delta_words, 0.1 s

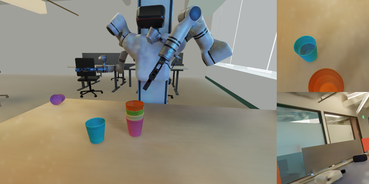R -443 111 971, -86 -2 -51, -50 17 85, 63. L 36 131 551, -51 86 -5, 16 15 98, 35. Camera 341, 0 28 96, 100 0 0

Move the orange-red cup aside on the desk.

R right 0 tipaway 0 open 1 L left 18 down 24 tipaway 0 close 14
